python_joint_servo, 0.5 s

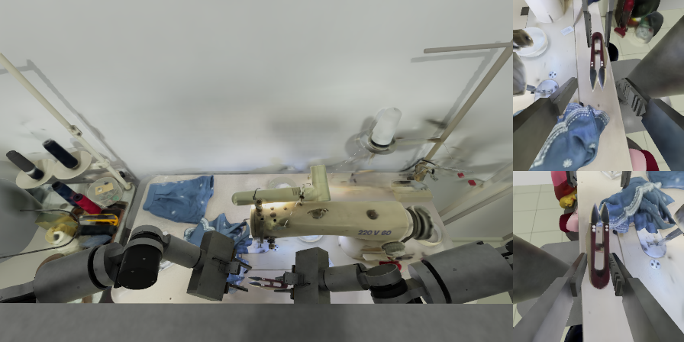R joints 135 -75 -22 100 13 -34 -144, 233 -34 98, 9 66 -74, 99 -13 1, 24. L joints -97 -80 163 -106 -28 60 28, 245 58 124, -9 -66 -75, -99 15 -1, 51. Torso joints 17. Base. Camera 80 -2 823, 60 4 -80, 1 -100 -4
right.servo_j([2.360, -1.305, -0.390, 1.740, 0.224, -0.589, -2.508])
right.gripper.move(0.024)
left.servo_j([-1.698, -1.396, 2.847, -1.849, -0.487, 1.052, 0.485])
left.gripper.move(0.051)
torso.move(0.017)
base.move(0.000, 0.000, 0.000)

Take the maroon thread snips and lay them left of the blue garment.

right.gripper.move(0.000)
left.servo_j([-1.643, -1.542, 2.776, -1.705, -0.455, 1.087, 0.592])
left.gripper.move(0.046)
